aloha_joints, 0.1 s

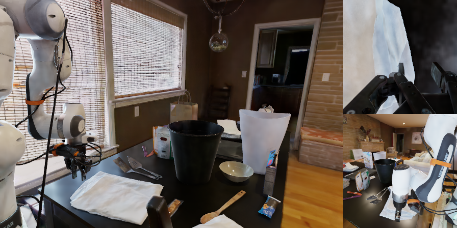R joints 21 12 17 -154 -14 166 26, 304 270 50, 0 0 -100, -44 90 0, 47. Camera 4 -600 538, 70 68 -22, 70 -72 2
[0.367, 0.211, 0.297, -2.687, -0.240, 2.890, 0.447, 0.52]

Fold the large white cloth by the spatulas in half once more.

[0.398, 0.259, 0.255, -2.670, -0.289, 2.920, 0.485, 0.53]
